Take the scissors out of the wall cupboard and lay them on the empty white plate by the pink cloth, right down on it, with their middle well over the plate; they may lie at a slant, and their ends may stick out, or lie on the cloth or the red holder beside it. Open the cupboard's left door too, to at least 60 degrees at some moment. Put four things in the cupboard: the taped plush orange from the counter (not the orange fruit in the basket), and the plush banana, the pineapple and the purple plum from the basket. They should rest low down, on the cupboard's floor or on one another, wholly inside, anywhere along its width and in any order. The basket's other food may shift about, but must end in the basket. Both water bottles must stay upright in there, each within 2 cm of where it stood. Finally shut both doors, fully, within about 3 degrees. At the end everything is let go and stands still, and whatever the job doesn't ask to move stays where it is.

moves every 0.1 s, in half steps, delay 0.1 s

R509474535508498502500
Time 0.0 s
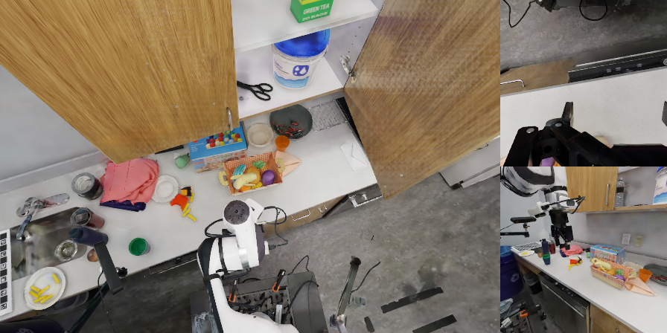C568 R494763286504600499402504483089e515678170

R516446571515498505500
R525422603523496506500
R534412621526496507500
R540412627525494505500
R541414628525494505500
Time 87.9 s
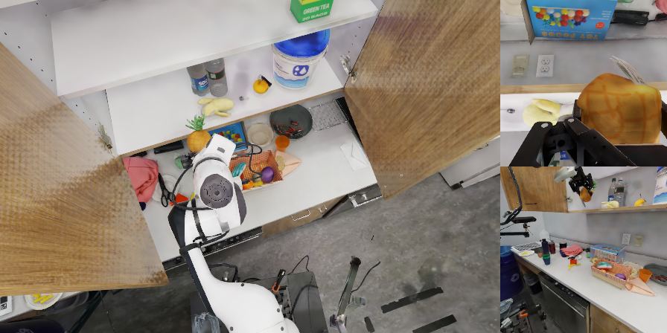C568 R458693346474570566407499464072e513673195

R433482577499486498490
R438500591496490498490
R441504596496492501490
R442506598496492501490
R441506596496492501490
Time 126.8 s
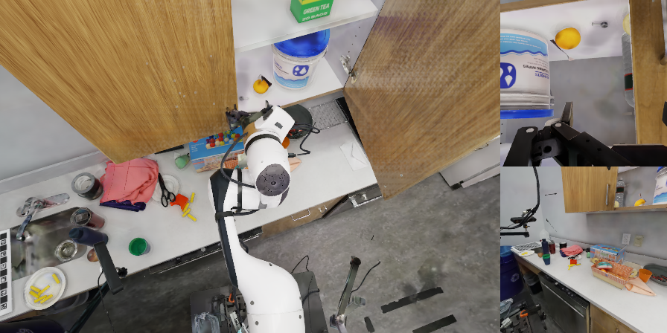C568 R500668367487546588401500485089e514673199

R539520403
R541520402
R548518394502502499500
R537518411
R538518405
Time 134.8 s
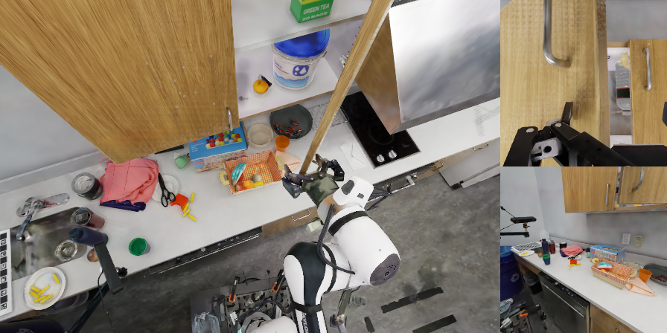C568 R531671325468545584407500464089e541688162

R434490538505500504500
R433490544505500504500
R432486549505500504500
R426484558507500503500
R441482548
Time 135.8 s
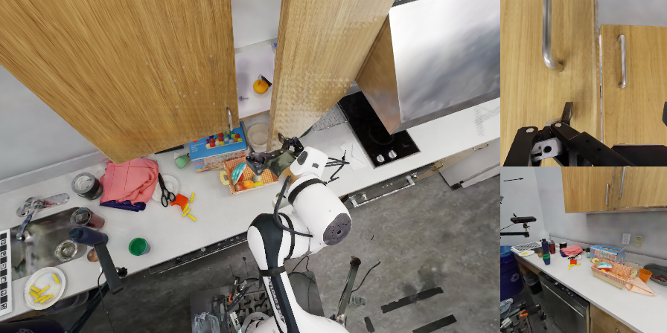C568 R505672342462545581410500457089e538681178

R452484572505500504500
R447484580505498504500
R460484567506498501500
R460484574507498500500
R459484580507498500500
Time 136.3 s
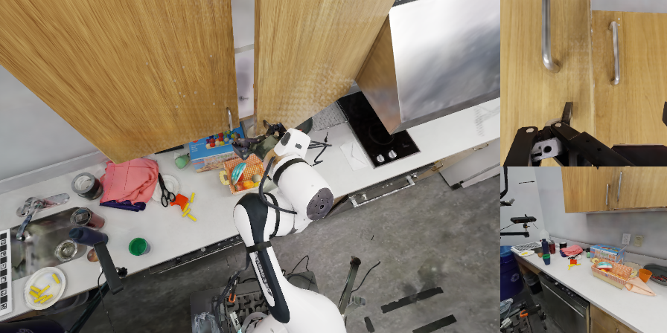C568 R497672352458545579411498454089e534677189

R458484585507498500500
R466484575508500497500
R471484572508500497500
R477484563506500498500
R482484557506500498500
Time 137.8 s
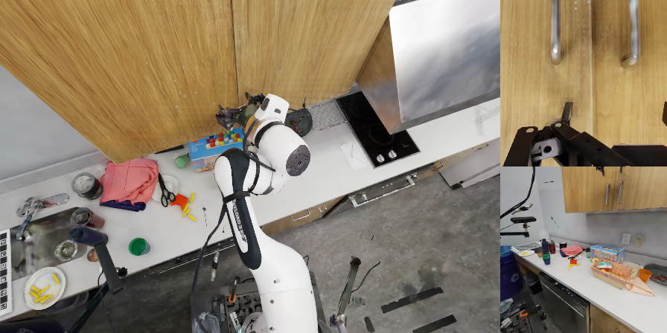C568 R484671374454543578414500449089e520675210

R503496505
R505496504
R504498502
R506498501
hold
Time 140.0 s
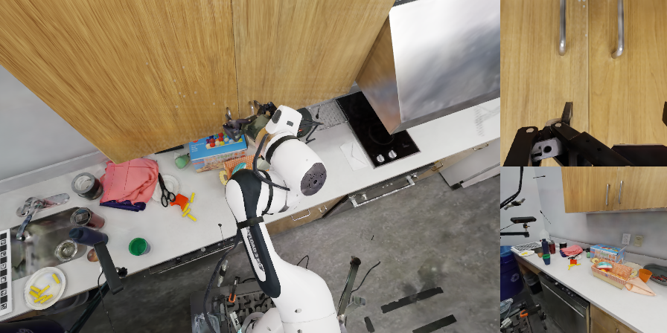C568 R491665361454542579414501450089e530676199

R506506462
R504508466
R503508472
R501510476
R500510478
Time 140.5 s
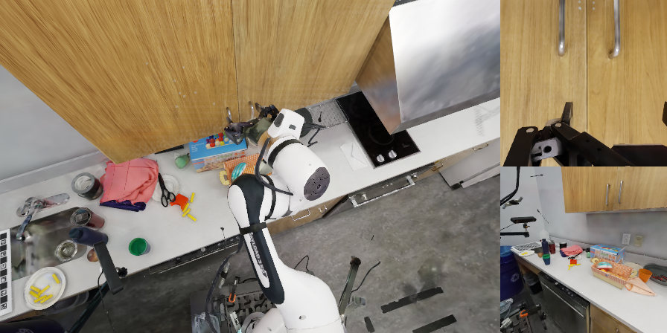C568 R492664359454541579414500449089e532676197

R500510478
R501508480
R500506481
R501504487
R502502492
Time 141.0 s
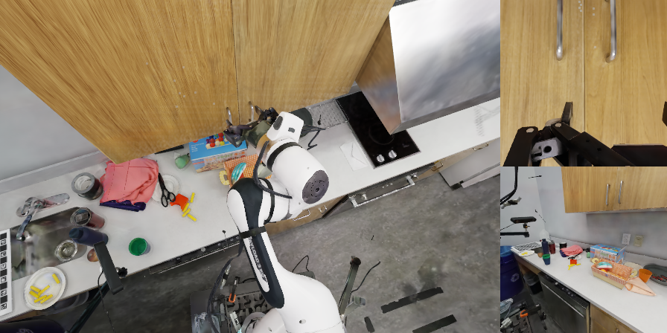C568 R492665357455542578413500450089e532676195

R502502499
hold
R499500506
R499500506
R499498506
R499498506
R499498506
R499498506
R499498506
R499498506
R501498504
R501496504
R501496504
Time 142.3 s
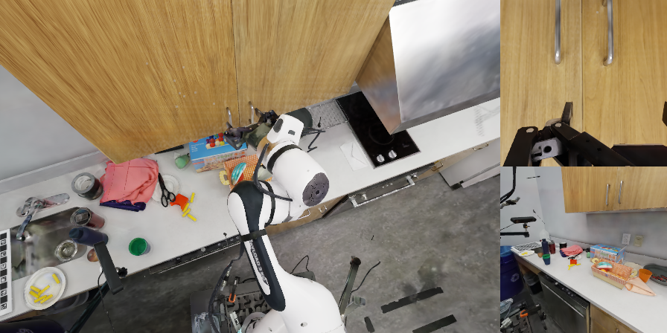C568 R492666356455543578414500450089e533677194

R502494503
R502496503
R502496503
R501496502
hold
hold
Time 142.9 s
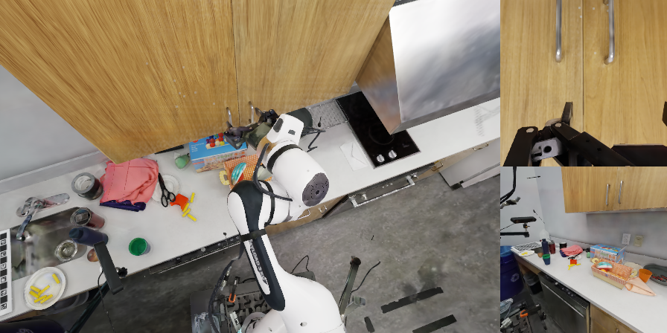C568 R492665356455542579413500450089e533676194

hold
hold
hold
hold
hold
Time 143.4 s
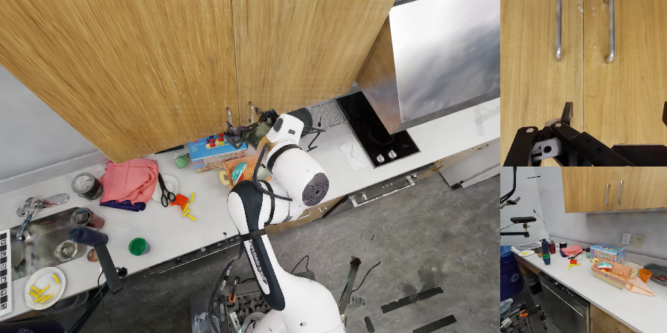C568 R492665356455542579413500450089e533676194

done
